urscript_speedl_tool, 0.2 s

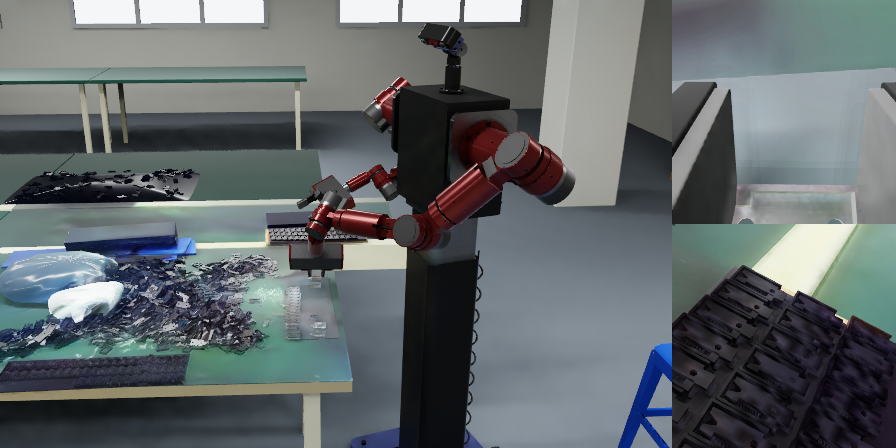R -97 761 2205, -85 41 -33, -46 -28 84, 78. L -57 827 1866, -2 71 70, 100 1 2, 27. Camera 855, 0 34 94, 100 0 0

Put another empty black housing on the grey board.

speedl(in_tool([0.000, 0.000, 0.000, 0.00, 0.00, 0.00]), a=5) # right
rq_move(1) # right
speedl(in_tool([-0.019, 0.001, 0.025, 0.00, 0.02, -0.01]), a=5) # left
rq_move(164) # left
